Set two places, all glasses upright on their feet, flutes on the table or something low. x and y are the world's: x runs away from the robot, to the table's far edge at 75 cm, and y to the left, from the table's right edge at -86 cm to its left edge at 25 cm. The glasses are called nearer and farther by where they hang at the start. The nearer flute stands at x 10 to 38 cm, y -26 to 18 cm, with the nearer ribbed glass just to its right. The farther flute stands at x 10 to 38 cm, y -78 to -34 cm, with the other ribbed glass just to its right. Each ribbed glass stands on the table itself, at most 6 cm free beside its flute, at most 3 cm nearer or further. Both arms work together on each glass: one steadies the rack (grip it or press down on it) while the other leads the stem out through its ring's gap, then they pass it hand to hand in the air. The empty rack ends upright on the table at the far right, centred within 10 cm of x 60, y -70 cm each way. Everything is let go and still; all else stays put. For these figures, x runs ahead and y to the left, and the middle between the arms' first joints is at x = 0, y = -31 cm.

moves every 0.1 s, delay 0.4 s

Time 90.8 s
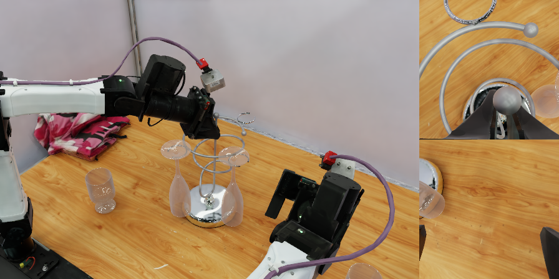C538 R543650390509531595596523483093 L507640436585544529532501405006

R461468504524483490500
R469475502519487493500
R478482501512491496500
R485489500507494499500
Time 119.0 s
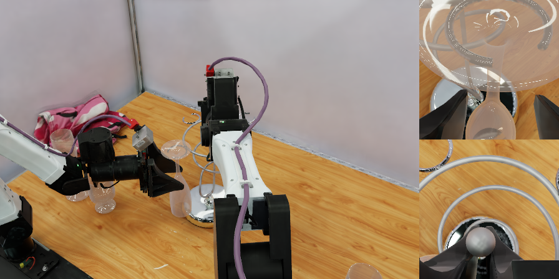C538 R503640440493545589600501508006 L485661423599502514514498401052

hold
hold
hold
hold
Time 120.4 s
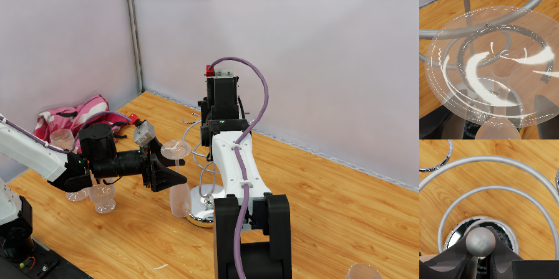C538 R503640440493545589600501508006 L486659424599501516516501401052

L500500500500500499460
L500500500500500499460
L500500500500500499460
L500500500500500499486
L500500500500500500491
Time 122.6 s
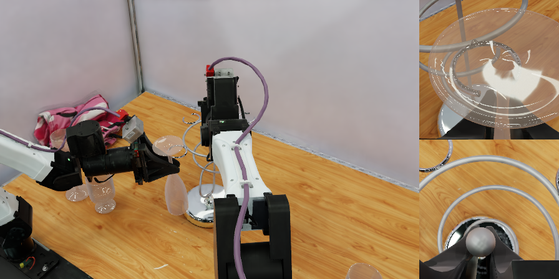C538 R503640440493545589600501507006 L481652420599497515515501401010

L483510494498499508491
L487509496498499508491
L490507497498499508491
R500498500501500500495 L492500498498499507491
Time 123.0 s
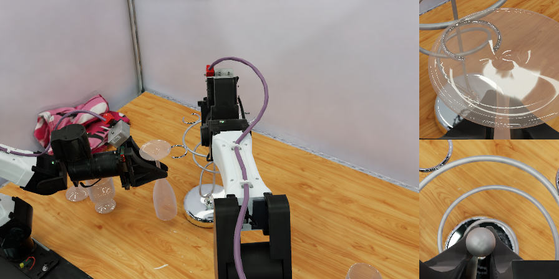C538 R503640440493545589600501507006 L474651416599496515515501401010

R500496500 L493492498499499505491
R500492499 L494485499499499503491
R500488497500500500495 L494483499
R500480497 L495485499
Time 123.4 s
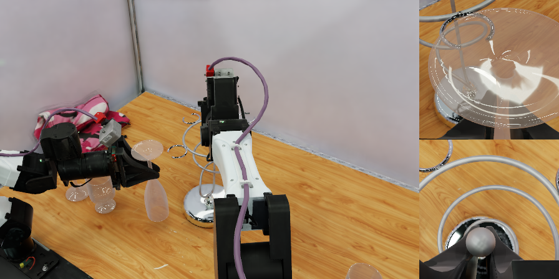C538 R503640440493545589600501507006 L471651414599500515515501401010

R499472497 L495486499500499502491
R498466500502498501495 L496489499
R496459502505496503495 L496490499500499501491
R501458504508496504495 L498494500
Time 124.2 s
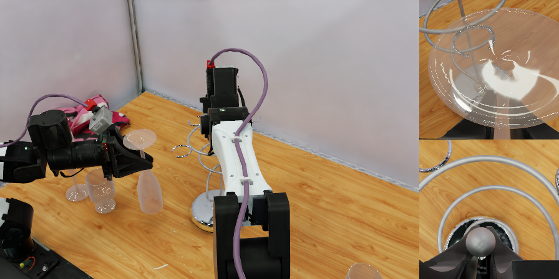C538 R507639438499553585600496504006 L468641413599499515515501401010

R548457503515500504495 L499497502
R552457501515500503495 L501496502498499501491
R552457501515500503495 L502496502495499500491
R550457502516499503496 L507495504490499500491
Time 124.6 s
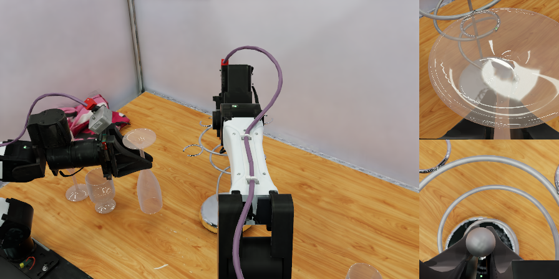C538 R518639437503554584600498498006 L468641413599500515515501401010

R549457504516499502496 L511495506484499501491
R549457506516499502496 L518490512477499501491
R550458508516499501496 L522487517473498501491
R551458509516499500496 L525485520469498500491
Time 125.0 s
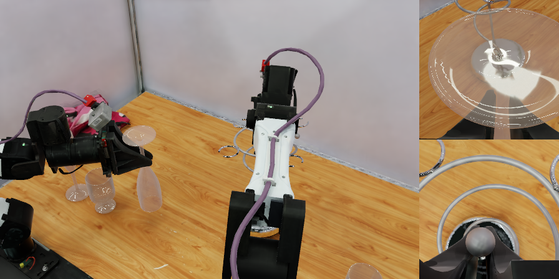C538 R540639434512555583599498488005 L469638413599499515515499401010

R552458508516499500496 L527484520468499499491
R553459508515499499496 L527481519467500497491
R554459508515500499496 L528479520467501497491
R554460507515500498496 L528480520466502497491
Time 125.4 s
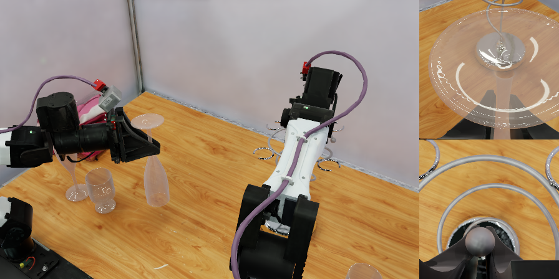C538 R560639432519555582598499478005 L475633419598503520520479404010

R554461507514500498496 L527481519466502496491
R551460507514499498496 L527482519465503496491
R548461507514499497496 L527483519465503496491
R539461507514498497495 L527483521465504496491
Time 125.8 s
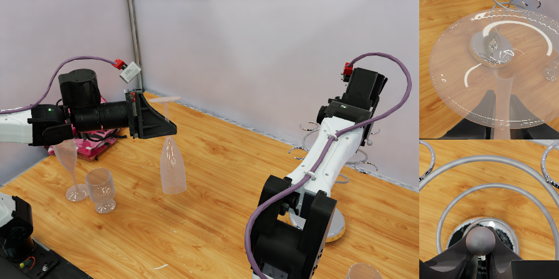C538 R580639430526555580595500469005 L484625427597505522522452415010

R530460508514497497496 L526482522465504496491
R519459510515496496496 L526483522466504495491
R512459512515495496495 L526483522466504495491
R506460513516494495495 L526483523466505495491
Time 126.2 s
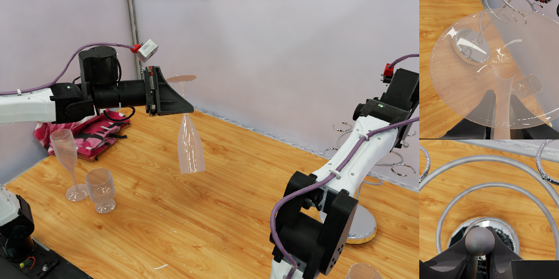C538 R600639428533554577592499462005 L493617435597506522519428433010

R504460515516494494495 L525482525466505495491
R502465515517494494495 L524483526467505495491
R501470516516494494495 L523484525468504495491
R501475516516494494495 L520488522472504495491
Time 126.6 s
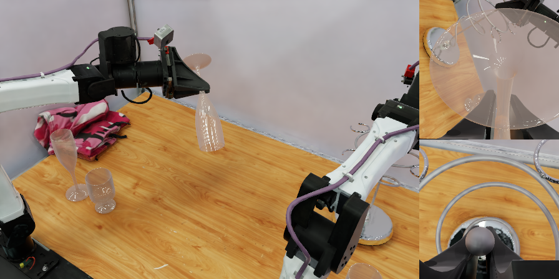C538 R606639428535554577591500459006 L502609443598505519513411456010

R498480514515493495495 L518490520475504496491
R493487510513493497495 L514494517480504497491
R490493508510493499495 L511496516483504498491
R489497508508493500495 L507500512488503499491
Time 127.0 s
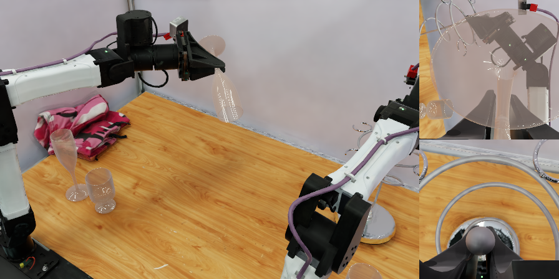C538 R609639429536551578591499459006 L510601452599502517506402481010

R489501509506493502495 L505503510491503500491
R490503510506493502495 L502505506494502500491
R490505509505494503495 L501506505495502501491
R489506509504494503495 L500507504496502501491
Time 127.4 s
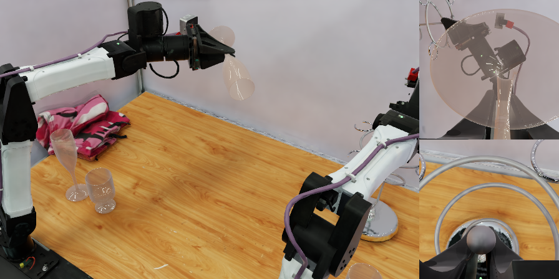C538 R609639428538547580591498459006 L515597457599500515501400495010

R489506508504494504495 L500507504497502501491
R489506508503494504495 L500507504497502501491
R489506508503494504495 L500508504497502501491
R489506508503494504495 L500507504
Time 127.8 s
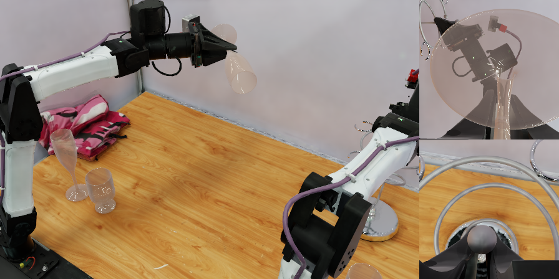C538 R610639428538546580591497458006 L515597457599500515500400498010

R489506508503494504495 L500505503
R489506508503494504495 L500502500
R490506507503494504495 L500500499
R489506507503494504495
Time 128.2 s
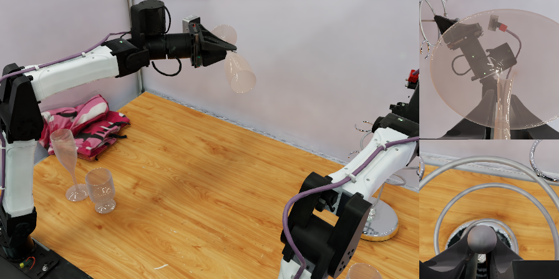C538 R610639428538546580591497458006 L515598459599501514501400500010

R489506507502494504495
R489505506502495504495
R489505506501495503495
R489505506501495503495
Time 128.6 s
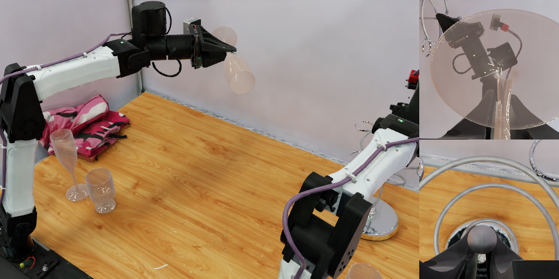C538 R610640428538544581591498459006 L515599459599501513501400501010

R490505505500496503495
R490505503499496504495
R490505503499497504495
R490505503499497504495
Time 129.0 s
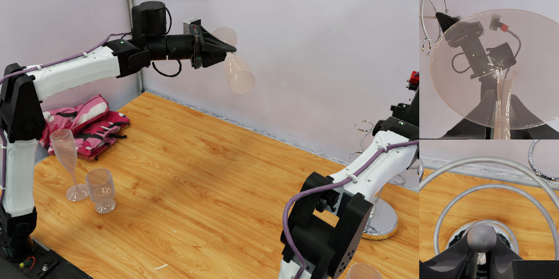C538 R610640429537543582591499460006 L515599459599501513501400501010

R491505502499497504495
R492505502499498503495
R493505501499498503495
R495505501498499503495
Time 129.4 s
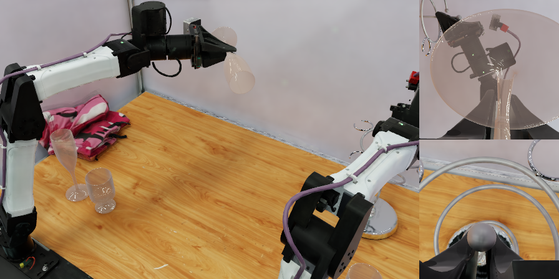C538 R610640429536542583592499460006 L515599459599501513501400501010

R496504500
R497504500
R497504500
R499504499
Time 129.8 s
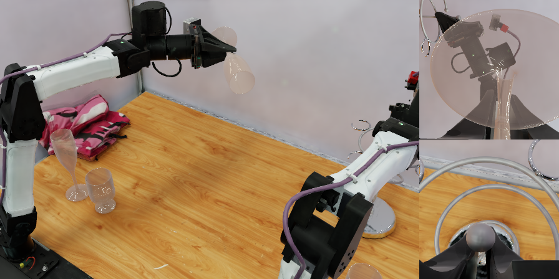C538 R609640430534542584593500462006 L515599459599501513501400501010

R501504499
R502503499
R503503499
R503503499
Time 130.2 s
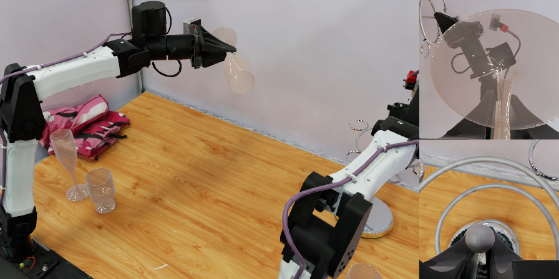C538 R607640430532543584593501464006 L515599459599501513501400501010

R503503499
R503503499
R503503499
R502503499
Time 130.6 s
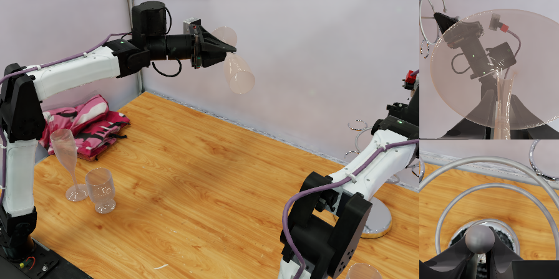C538 R607640430532544584593501464006 L515599459599501513501400501010

R502502499
R502503499500501500514
R502503498500501500509
R499500495499501500522
R500485492502500498512
R499460486506501496510
R499443482508501494500
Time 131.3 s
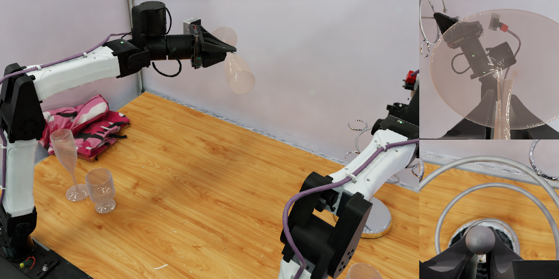C538 R606643430531548582593503464016 L515599459599501513501400501010

R491430472512503496507
R484417462516505498506
R468410454520505498517
R461407448522506495514
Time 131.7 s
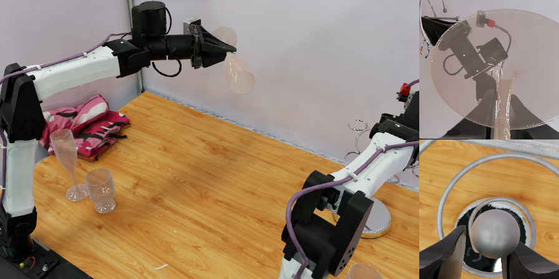C538 R603649428527554580593506464028 L515599459599501513501400501010

R452412454523504490523
R445418463523501485514
R441420475525497480523
R435422485527494478514
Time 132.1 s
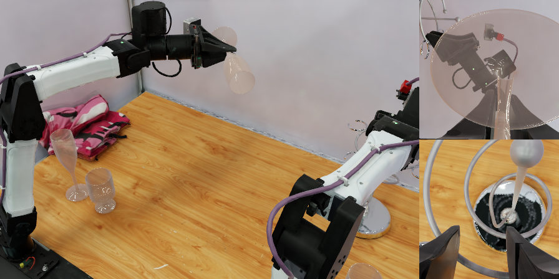C538 R592640417525554581591515462046 L515599459599501513501400501010

R433420491531491478517
R434418492534490479508
R435417492538488482505
R435416492541487484500
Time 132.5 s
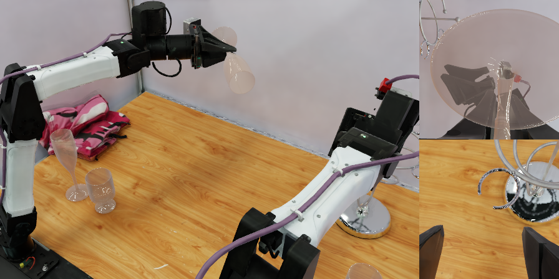C538 R569629406522544587594515468072 L515599459599501513501400501010

R438417494543487487500
R440416496545486489500
R448420502543489490500
R456425506541492492500
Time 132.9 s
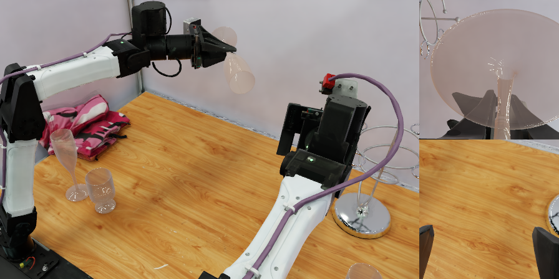C538 R545619405510524597599511487080 L515599459599501513501400501010

R468434508535497494500
R479442508530500495500
R492450504524503497500
R500457501520504498500
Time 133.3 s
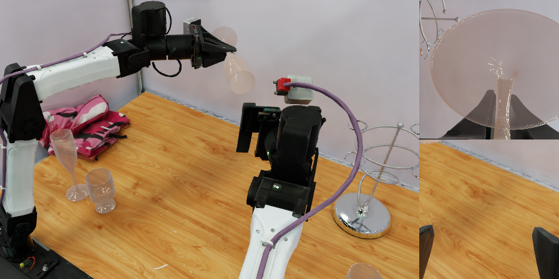C538 R523611408491500600599507509080 L515599459599501513501400501010

R507459495518505498500
R509458492517505498500
R510459490517505498500
R509459490516505498500
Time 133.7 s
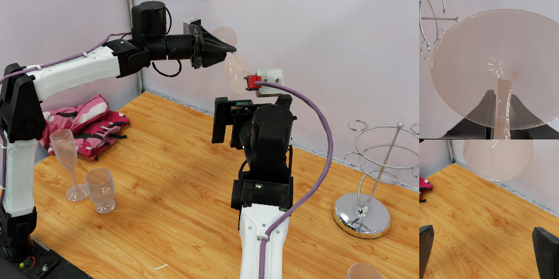C538 R514608413484491598599505516080 L515599459599501513501400501010

R509460490516505498500
R510460490516505498500
R509461490516505498500
R507464491514504498500
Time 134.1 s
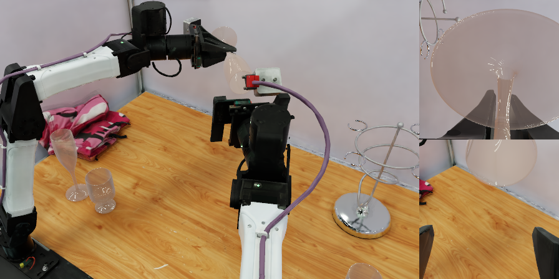C538 R514607413484490598599505516080 L515599459599501513501400501010

R505471493511503499500
R503481496508502499500
R503490499504501499500
R502496500
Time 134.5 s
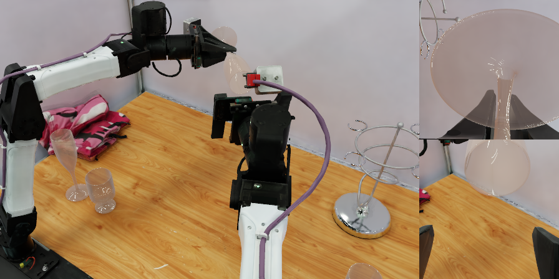C538 R515602412487483598599503514080 L515599459599501513501400501010

hold
hold
R499501501
R499501501
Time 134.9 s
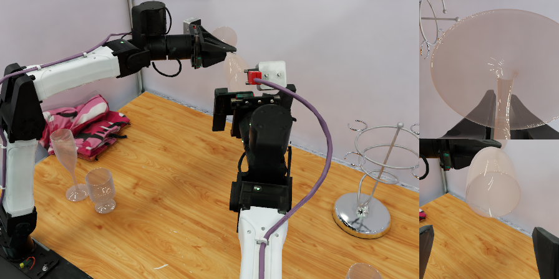C538 R516597411488476596599501512080 L515599459599501513501400501010

R499501501
R499501501
hold
R499501501
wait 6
R499498505502500500500
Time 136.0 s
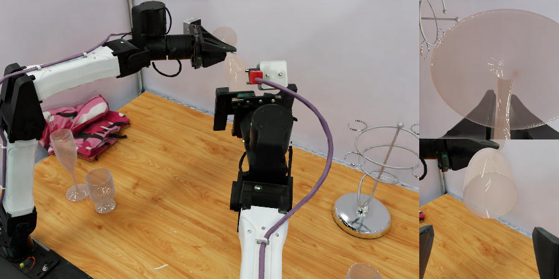C538 R516597411489476597599501512080 L515599459599501513501400501010

R500495510
R500495520504500500500
R500492528505500500500
R498491534506500500500
R496491537506500500500
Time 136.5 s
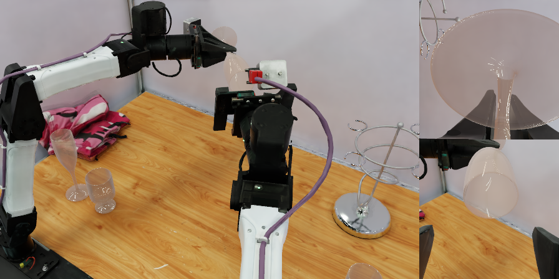C538 R516598412488477597599501512080 L515599459599501513501400501010

R495490536506500500500
R497490534506500500500
R498490529505501500500
R498491524505501501500
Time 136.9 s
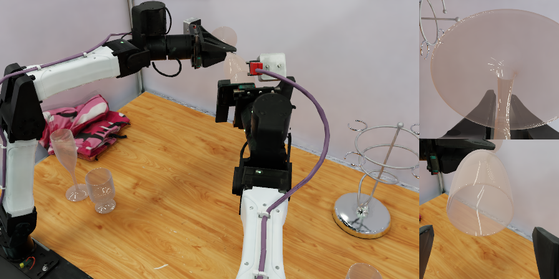C538 R517600423487478597599501513080 L515599459599501513501400501010

R496491515504501501500
R497491509504501501500
R498491503504501501500
R498490500504501501500
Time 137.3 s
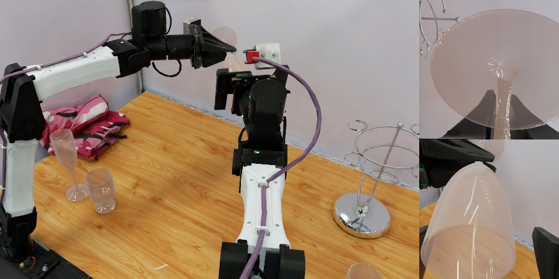C538 R517601434486478596599501514080 L515599459599501513501400501010

R498492500504501501500
R498492500504501501500
R498493500503501501500
R498494500
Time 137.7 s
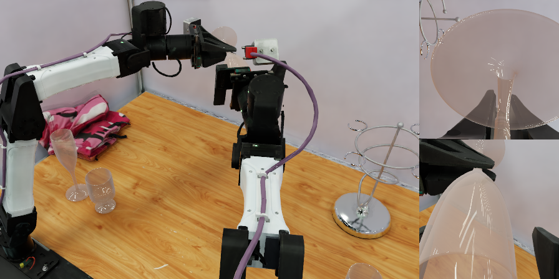C538 R516600436486477596599501515080 L515599459599501513501400501010

R499497500
R500498500
hold
hold
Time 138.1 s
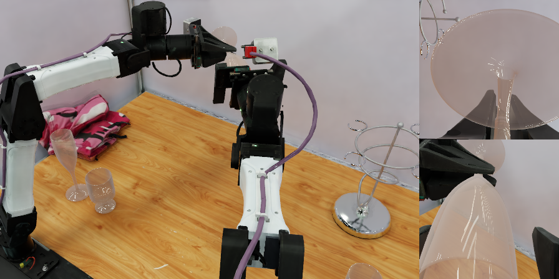C538 R516599436486475596599501514080 L515599459599501513501400501010

hold
hold
R499501500500500500460
R500501500500500500460
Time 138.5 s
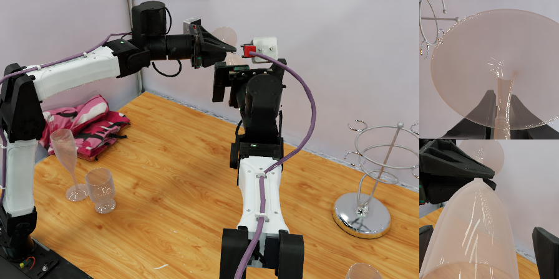C538 R516598436487474596599501513080 L515599459599501513501400501010

R500501500500500500471
R502501500500500500486
R502501500500500500486
R502501500500500500486
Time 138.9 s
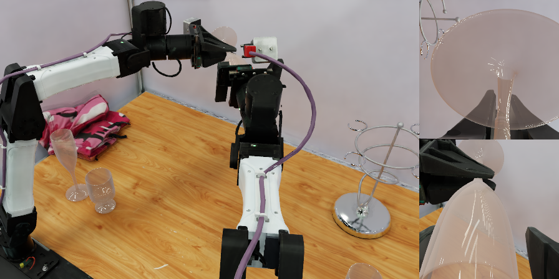C538 R515598436487474596599501514054 L515599459599501514501400501010

L500500499500501500528
L499500499501501500528
L493499497501501500526
L487500495501502500500
R501499499 L472500492
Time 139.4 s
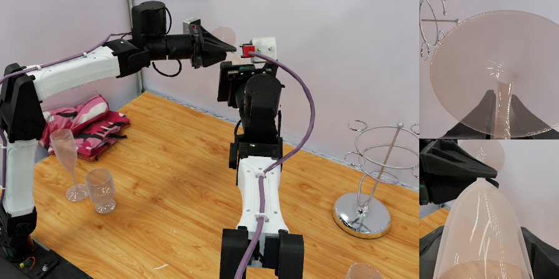C538 R515598436487474596599501514054 L515599459599501514501400501011

R502500499500498500490 L457501491501502500500
R511511498494499500490 L448502491500501500519
R519522498487500501490 L447500491501501500519
R526538488476504504490 L458503493500500500540
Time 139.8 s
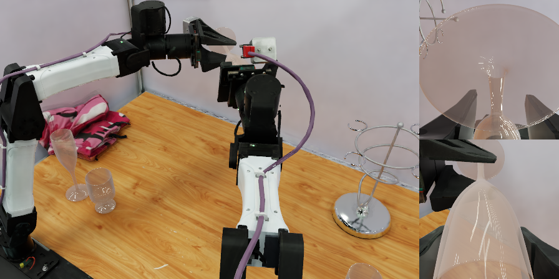C538 R515599437487474596599501514054 L514598458599501512501400501037

R528549477467507506490 L469508494500500501538
R527549462463509507490 L483513497499500502530
R526543449462510507490 L492516500498501503509
R526538441463512507490 L497516501498501503500
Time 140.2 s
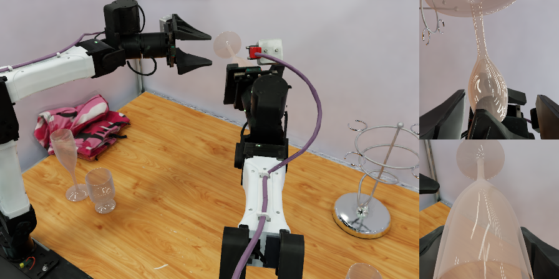C538 R521604436489482598599502512054 L497595456599499513499400500062

R527539438462514507490 L498516501498500503500
R527544435459515507490 L499516501498500503500
R526548433458516506490 L499516502498500503500
R525547431457515506490 L499513501498500502500
